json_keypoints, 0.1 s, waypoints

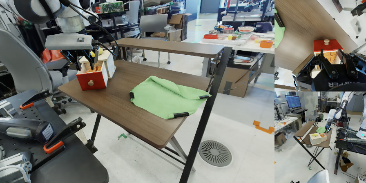R 516 127 125, 12 27 -95, -76 65 9, 49. Camera 295 -458 342, 54 66 -52, 73 -68 -10
{"arm": {"points": [500.9, 93.6, 239.4, 541.8, 104.4, 122.0, 489.7, 148.7, 128.0]}}

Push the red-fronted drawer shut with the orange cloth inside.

{"arm": {"points": [491.9, 87.3, 229.6, 536.0, 98.4, 113.4, 484.5, 142.9, 118.1]}}
